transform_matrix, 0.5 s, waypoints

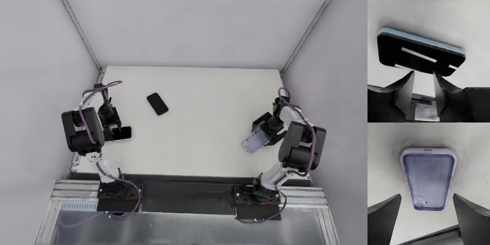R 277 -356 41, 10 -3 -99, -81 -59 -6, 89. L 290 374 51, 2 1 -100, 47 -88 0, 34. Camera -168 14 949, 49 2 -87, 3 -100 0
right matrix: 0.584 -0.805 0.099 0.277 -0.808 -0.589 -0.026 -0.356 0.079 -0.064 -0.995 0.041; gripper: 0.089
left matrix: 0.881 0.473 0.016 0.290 0.473 -0.881 0.012 0.374 0.020 -0.004 -1.000 0.051; gripper: 0.034

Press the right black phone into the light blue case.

right matrix: 0.584 -0.805 0.099 0.277 -0.808 -0.589 -0.026 -0.356 0.079 -0.065 -0.995 0.041; gripper: 0.090
left matrix: 0.985 0.173 0.012 0.291 0.173 -0.985 -0.009 0.376 0.010 0.011 -1.000 0.018
